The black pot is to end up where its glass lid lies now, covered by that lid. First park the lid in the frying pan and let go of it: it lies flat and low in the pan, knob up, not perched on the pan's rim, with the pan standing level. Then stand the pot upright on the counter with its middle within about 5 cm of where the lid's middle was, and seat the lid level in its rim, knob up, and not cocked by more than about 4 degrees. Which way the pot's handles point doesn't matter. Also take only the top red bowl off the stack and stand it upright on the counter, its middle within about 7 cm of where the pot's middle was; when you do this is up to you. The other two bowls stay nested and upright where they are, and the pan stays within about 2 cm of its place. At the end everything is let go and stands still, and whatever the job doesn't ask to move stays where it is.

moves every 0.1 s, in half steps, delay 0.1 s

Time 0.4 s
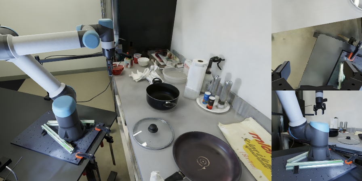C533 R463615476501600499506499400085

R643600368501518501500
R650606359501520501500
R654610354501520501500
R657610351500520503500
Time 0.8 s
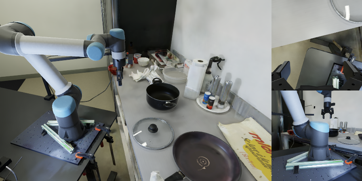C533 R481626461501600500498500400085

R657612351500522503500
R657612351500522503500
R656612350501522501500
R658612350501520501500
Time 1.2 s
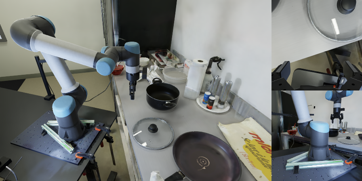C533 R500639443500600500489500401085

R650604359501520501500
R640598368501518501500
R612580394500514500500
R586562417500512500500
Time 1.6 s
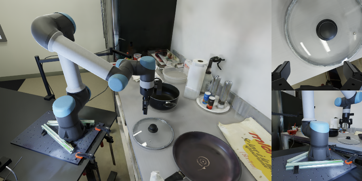C533 R518651427500600500481500402085

R555542445500508500500
R533526467
R517514483
R507508490
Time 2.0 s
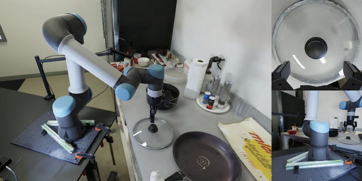C533 R525655421500600500478500402085

R503504494
R500504497
hold
hold
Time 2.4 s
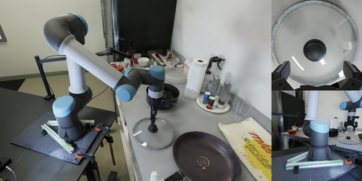C533 R525656420500600500478500402085

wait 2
R500510503
R500520503
R501544504500500500486
R501566507500500500486
R503580508500500500480
R503590508500500500480
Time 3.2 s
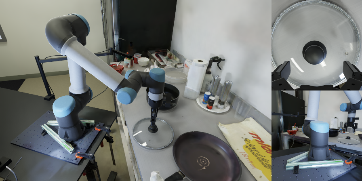C533 R526662420500600500478500402072

R503584508500500500493
R501576507500500500494
R500560506
R499544504
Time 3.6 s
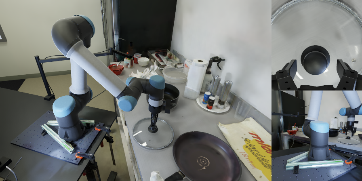C533 R526671421500600500478500402065

R497530506
R497518506
R499508504501500501460
R499502504501500501460
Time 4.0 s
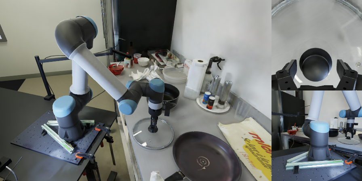C533 R526674421500600500478500402065

R499500504501500501460
hold
R499498501500500500460
R499498501500500500460
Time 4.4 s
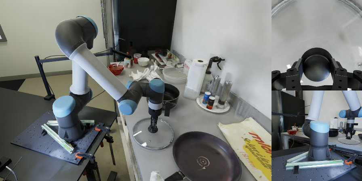C533 R526675421500600500478500402042

R499498501500500500460
R499498501500500500460
R499490501
R499480501
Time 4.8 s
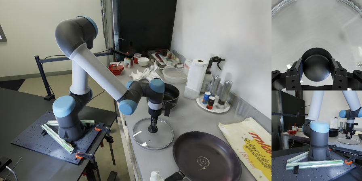C533 R526675421499600500478500402042

R501452501
R501428501
R503406500
R503394500
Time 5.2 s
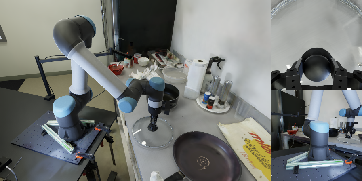C533 R525669421499600501478500402042

R503404500
R503418500
R504444499
R504464499
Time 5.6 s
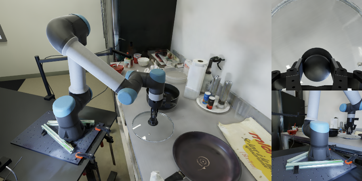C533 R525659421499600501478500402042

R504478499
R504486499
R504490499
R503494500
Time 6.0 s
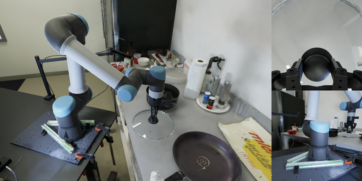C533 R525656421499600501478500402042

R503496500
hold
hold
hold
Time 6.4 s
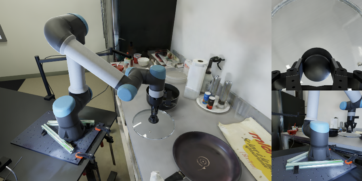C533 R526656421500600500478500402042

hold
R510502493
R520502483
R548502460500504500490
R575502436500506500490
R607502409500510500490
R633502387500512503490
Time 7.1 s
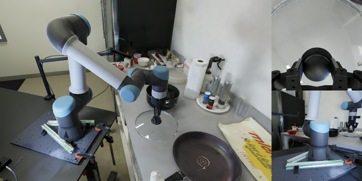C533 R532655417500600500476500403042

R651502371500514503490
R663504360500514503490
R667504356501514501490
R670506353501516501490
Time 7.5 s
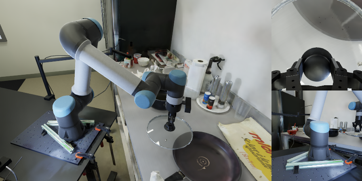C533 R551655402500600500471500404042

R670506353501516501490
R668506354501516501490
R653516367501514501490
R636526381499512501490
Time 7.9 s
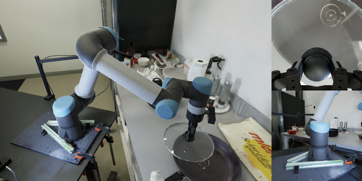C533 R572655385500600500465501406042

R602550409499510501490
R574572432499508501490
R544586456
R524592473
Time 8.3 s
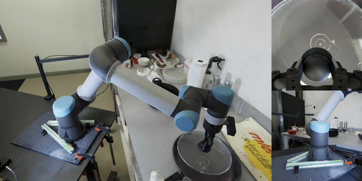C533 R584660375500600500461500408042

R510584484
R503572489
R499556493
R497544494
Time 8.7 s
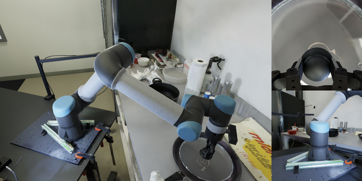C533 R586669373500600500461500408042

R496530496
R494522497
R494516497
R494514497
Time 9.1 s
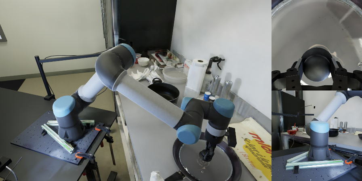C533 R586671373501600500461500408042

R494512497
R494512497
R494510497
R496508496
